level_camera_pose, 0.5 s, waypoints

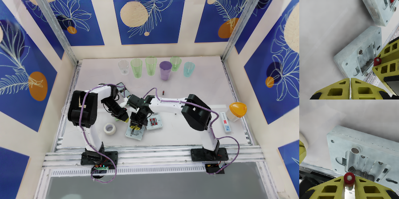R -102 914 357, -42 87 -26, 91 38 -17, 9. L -149 912 400, 53 75 -40, 60 -66 -45, 0. Camera 971, -1 86 52, 100 1 0
R474728339458587474591538483009 L463728350553575460560434455000

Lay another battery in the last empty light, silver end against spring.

R473731338458587474590539483000
